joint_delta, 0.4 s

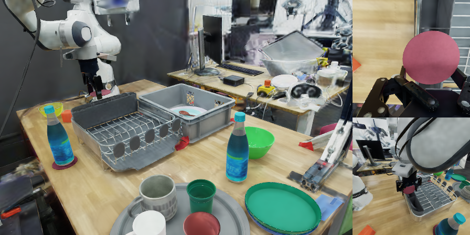R joints 35 39 11 -90 -9 128 -137, 503 488 180, 0 0 -100, 9 -100 0, 85. Camera 236 -520 515, 51 75 -42, 81 -58 -6

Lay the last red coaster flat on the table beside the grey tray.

R498487500490500494499484
